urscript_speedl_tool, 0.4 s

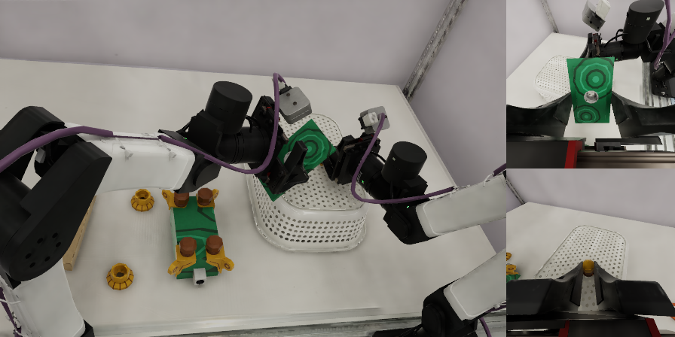R 268 603 662, -49 11 87, 87 2 49, 22. L 173 536 557, 87 22 44, 45 0 -90, 78. Camera 731, 14 71 69, 98 -19 0

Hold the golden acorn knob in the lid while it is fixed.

speedl(in_tool([0.027, -0.011, -0.072, -0.22, -0.74, 0.83]), a=5) # right
rq_move(255) # right
speedl(in_tool([0.000, 0.000, 0.000, 0.00, 0.00, 0.00]), a=5) # left
rq_move(152) # left
